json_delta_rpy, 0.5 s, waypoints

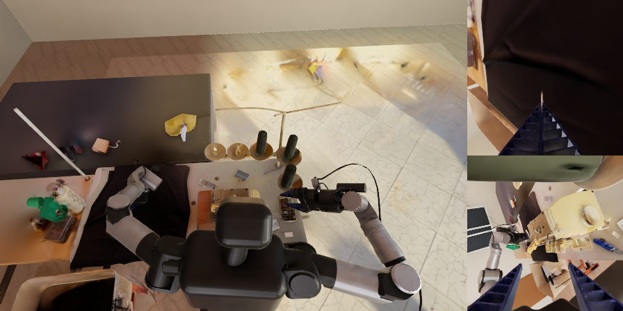R 290 -208 323, 33 77 -55, -28 -48 -83, 63. L 317 570 70, -20 54 -82, 29 -76 -58, 2. Camera -164 -14 1313, 56 3 -83, 4 -100 -1

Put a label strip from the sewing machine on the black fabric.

{"right": {"position": {"x": -6.2, "y": -15.6, "z": -153.8}, "rotation": {"roll": -12.3, "pitch": 28.6, "yaw": -18.6}, "grip": 0.62}, "left": {"position": {"x": -0.2, "y": 0.1, "z": 0.0}, "grip": 0.00}}
